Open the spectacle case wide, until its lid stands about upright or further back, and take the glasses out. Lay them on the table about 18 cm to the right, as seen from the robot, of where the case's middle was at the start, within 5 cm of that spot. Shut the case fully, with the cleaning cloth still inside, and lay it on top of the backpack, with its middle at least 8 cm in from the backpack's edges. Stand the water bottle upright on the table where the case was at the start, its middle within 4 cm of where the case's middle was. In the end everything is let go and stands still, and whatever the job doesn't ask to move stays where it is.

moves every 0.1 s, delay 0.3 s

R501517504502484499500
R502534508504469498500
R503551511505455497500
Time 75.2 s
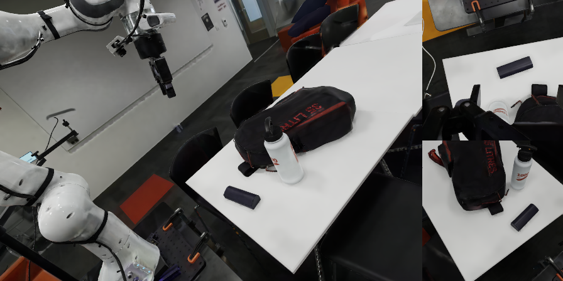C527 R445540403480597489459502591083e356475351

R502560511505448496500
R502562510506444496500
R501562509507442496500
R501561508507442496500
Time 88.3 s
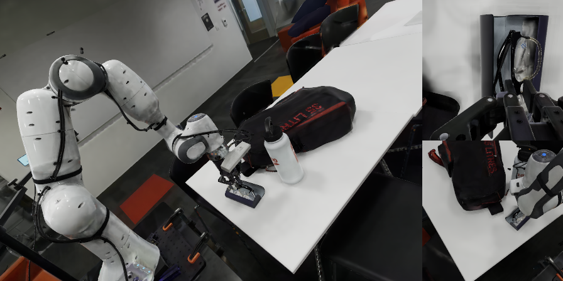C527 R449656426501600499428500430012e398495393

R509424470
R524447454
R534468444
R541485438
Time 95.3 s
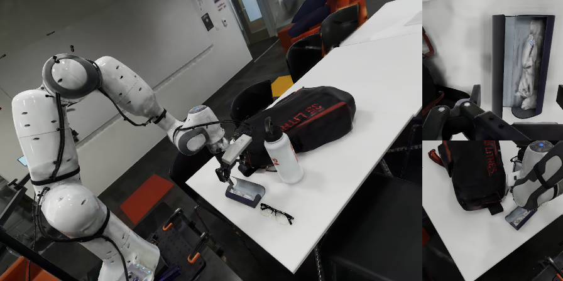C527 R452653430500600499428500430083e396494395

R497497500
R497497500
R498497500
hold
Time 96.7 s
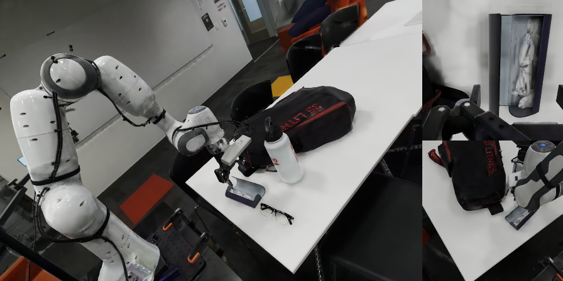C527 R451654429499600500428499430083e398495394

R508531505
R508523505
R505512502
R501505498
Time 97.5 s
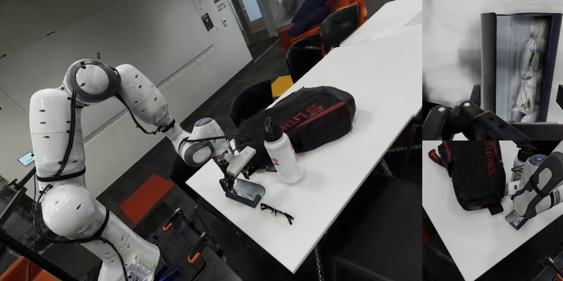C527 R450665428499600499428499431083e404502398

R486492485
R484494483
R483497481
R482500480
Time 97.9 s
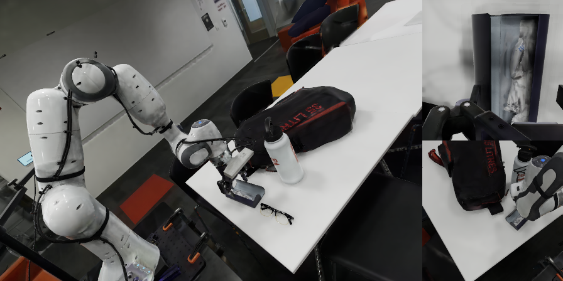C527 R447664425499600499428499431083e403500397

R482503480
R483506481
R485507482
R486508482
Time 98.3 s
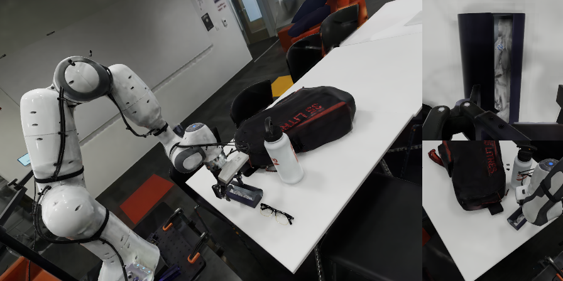C527 R443663421499600499427499431083e402498394

R492506487
R497504492
R507495502502498496500
R514487509504498494500
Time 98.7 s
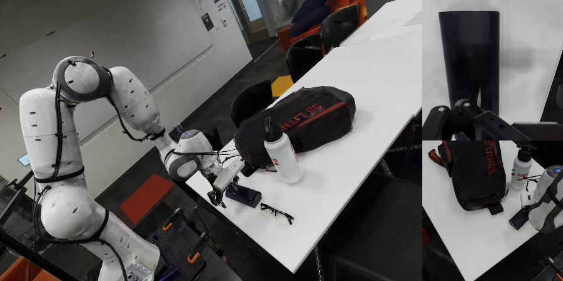C527 R437665416499600499427499431083e403498393

R519481514506498491500
R521477516507499490500
R522478516508499489500
R522482516509499487500
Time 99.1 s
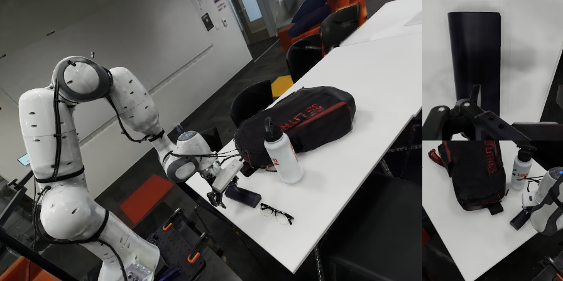C527 R437664415501600501427501431083e404498392

R515489509507499491500
R508496503503499495500
R504500498501499497500
R504500498
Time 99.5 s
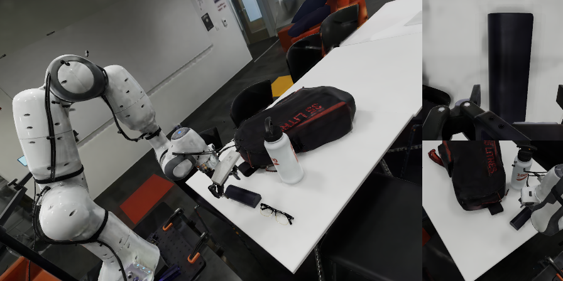C527 R444657422514599511429517432083e403495389

R503501498
R502502498
R502502498
R502502499
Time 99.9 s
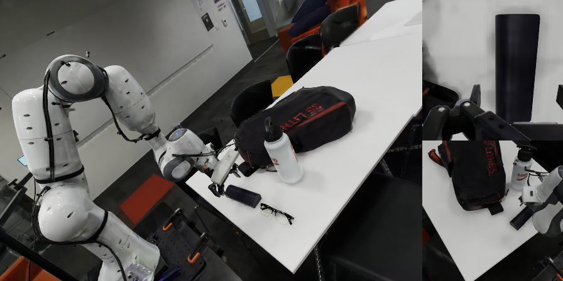C527 R445656423516598513429520433083e404495388

R502502499
R501502499
R501503499
R501503499
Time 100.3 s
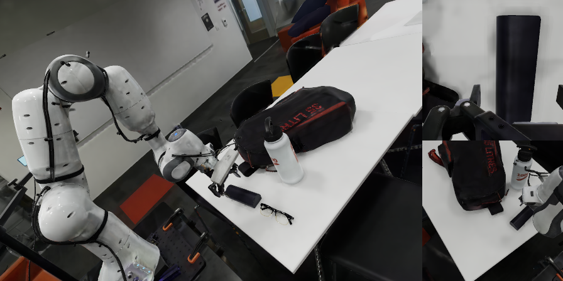C527 R445656423517598513430521432083e404495388

R501502499
hold
hold
hold
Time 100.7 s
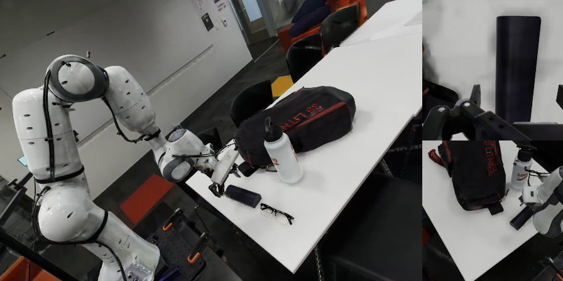C527 R445656423517598513430521432083e404496388

hold
hold
hold
R501500502
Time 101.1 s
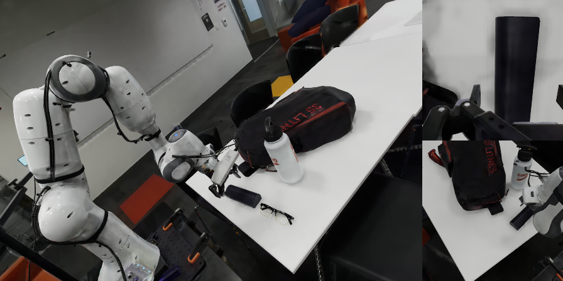C527 R445656422517598513430521432083e404496388

R501500502
hold
hold
hold
hold
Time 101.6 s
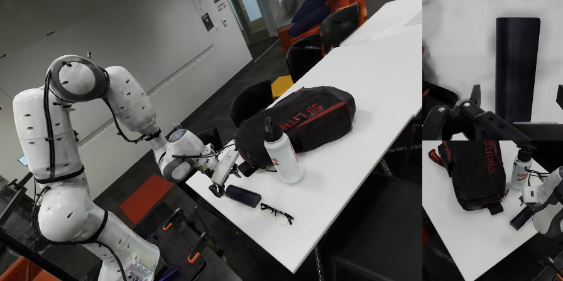C527 R445656422517598513430521432083e404496388

hold
R500511501
R501520503
R502527503
R503529504
R503524504
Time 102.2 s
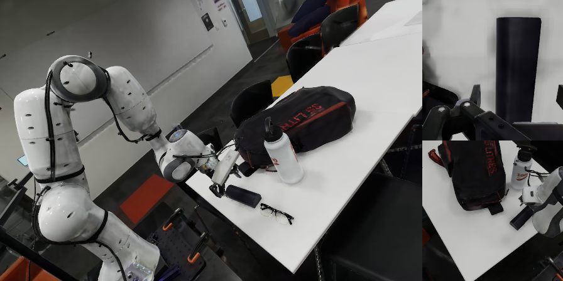C527 R445657422517598513430521432083e405497389

R503520504
R503516503
R503513503
R502511503
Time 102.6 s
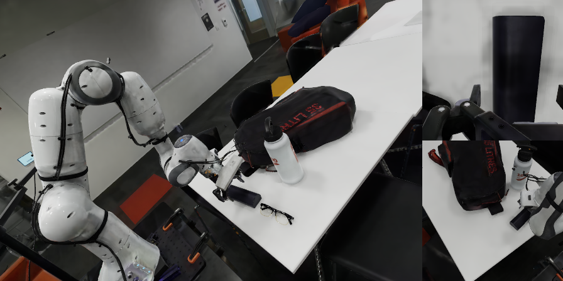C527 R446664423517598512429520432083e409503392

R502510502
R502510502
R501510502
R501509501
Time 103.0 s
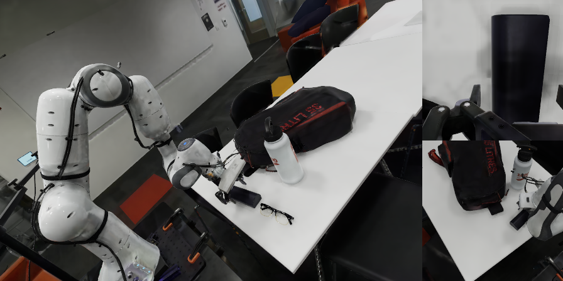C527 R446668423517598512429520432083e412507394

R501506501
R501503501
R502501502501499500460
R502500502501498500460
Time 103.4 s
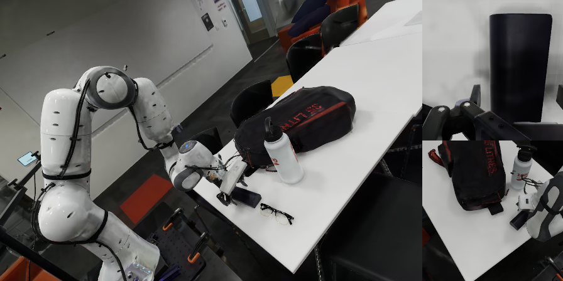C527 R446671423517598512429520433083e414509395

R501500501501499500460
R500500500501500501460
R500500499501501501460
R499500499500501501460
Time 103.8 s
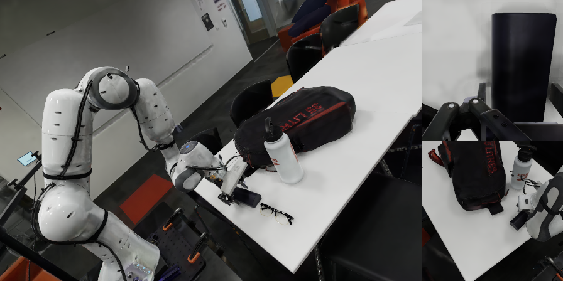C527 R446672424517598512430521431066e414510395

R499500499500501500460
R499500499500501500460
hold
hold
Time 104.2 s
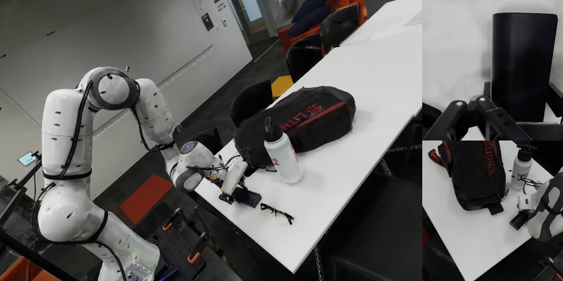C527 R447672424517598513431521431060e414509395

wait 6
R499481499
R500462500
R501443503
R500428506
R500418515
R501414523
R502415530500502502490
R503418535501503503490
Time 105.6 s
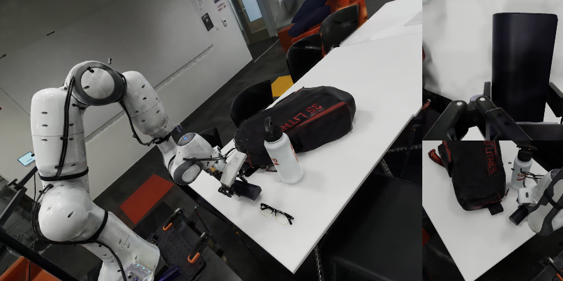C527 R451661426518597513431522431060e408501392

R509427542502503503490
R517435546502503502490
R523452543502502501490
R525467539502502501490
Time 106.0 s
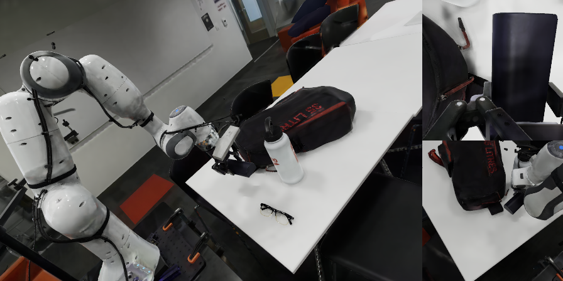C527 R456639435519597513432522430060e391488388

R525479537502502501490
R518488528502502502490
R520495530502502502490
R523500533503502502490
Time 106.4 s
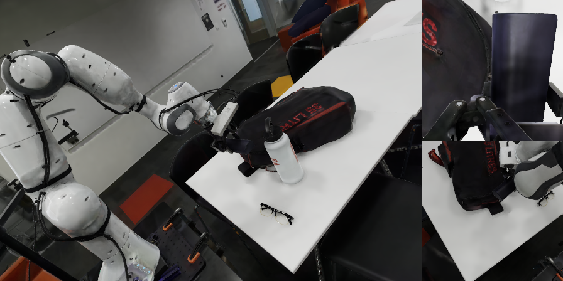C527 R464624448520597516432525431060e386485385

R527501538504502502490
R521502533503502502490
R523502535503501503490
R524502537504501503490
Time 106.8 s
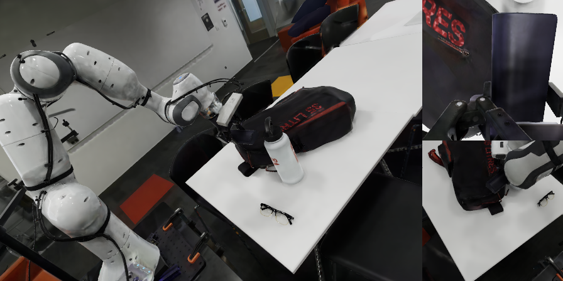C527 R472621455521596517432527432060e389487388

R528500542505501502490
R522501535504500502490
R522501536504500502490
R523502539505499503490
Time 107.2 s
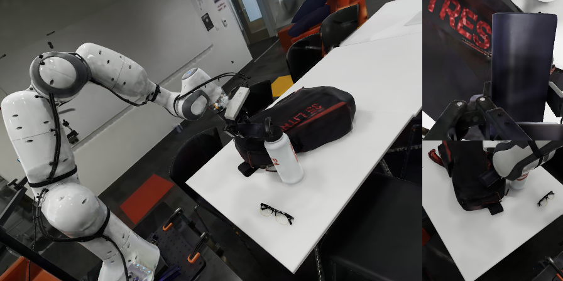C527 R479622462522596519431529433060e393491392

R527501543505499503490
R521500536505499503490
R522509534505500503490
R519515532504500503490
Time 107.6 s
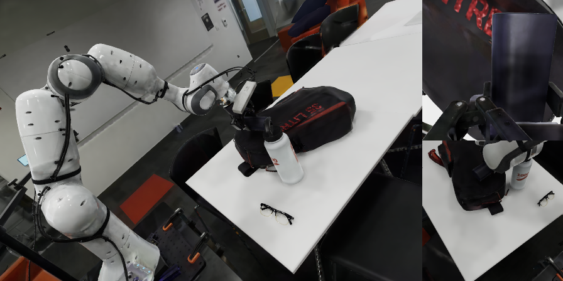C527 R487622470524595521432532434060e398496396

R516517529504499503490
R511520523503499503490
R505521518503499503490
R502519515503499503490
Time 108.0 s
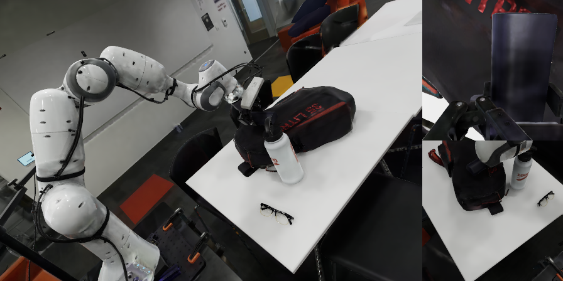C527 R497624477525594524432535436060e403503400

R500515513503499503490
R499510513504500502490
R498508513504500502490
R497507513504500502490
